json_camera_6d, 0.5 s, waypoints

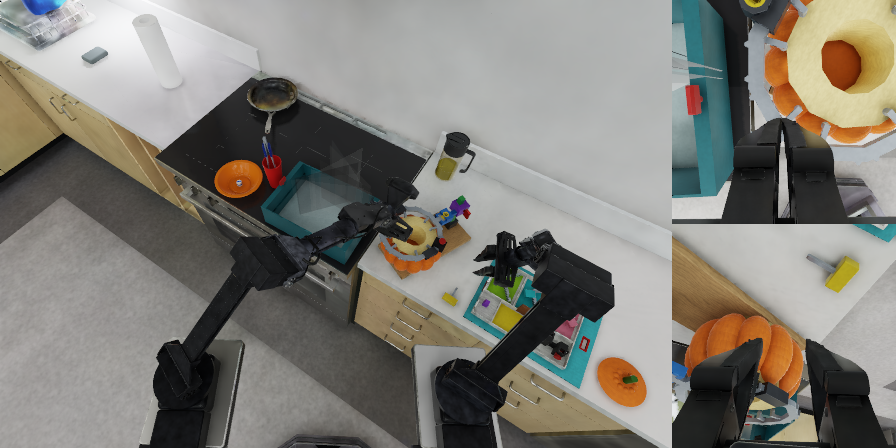R 400 120 1017, -34 32 88, -24 88 -41, 33. L 146 18 1053, 23 17 96, 83 48 -28, 0. Camera 1082, 1 -51 -86
{"right": {"position": [0.400, 0.120, 1.017], "rotation": [0.909, 0.351, 0.223, -0.239, 0.879, -0.412], "gripper": 0.033}, "left": {"position": [0.146, 0.018, 1.053], "rotation": [0.510, -0.859, 0.032, 0.830, 0.482, -0.281], "gripper": 0.000}}

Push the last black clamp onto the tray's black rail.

{"right": {"position": [0.343, 0.079, 1.020], "rotation": [0.803, 0.567, 0.186, -0.467, 0.791, -0.394], "gripper": 0.039}, "left": {"position": [0.146, 0.018, 1.053], "rotation": [0.510, -0.859, 0.031, 0.830, 0.482, -0.281], "gripper": 0.000}}
